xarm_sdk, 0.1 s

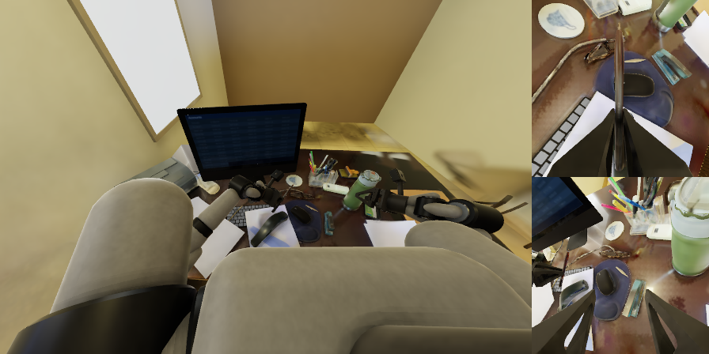R 397 -317 226, 69 41 -60, 11 -87 -48, 58. L 457 -16 129, 27 -66 -70, -73 -61 29, 10. Base. Camera 62 60 678, 70 -1 -72, -1 -100 1
right.set_servo_cartesian([397.5, -317.2, 225.5, -141.4, -39.9, -20.0])
right.set_gripper_position(549)
left.set_servo_cartesian([457.1, -16.1, 128.9, 157.3, -40.3, -35.0])
left.set_gripper_position(90)
base.move(0.0, 0.0, 0.0)

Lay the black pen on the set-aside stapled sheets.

right.set_servo_cartesian([402.2, -262.8, 218.3, -129.5, -36.7, -20.1])
right.set_gripper_position(463)
left.set_servo_cartesian([438.7, -47.6, 140.5, 139.7, -42.9, -18.0])
left.set_gripper_position(0)
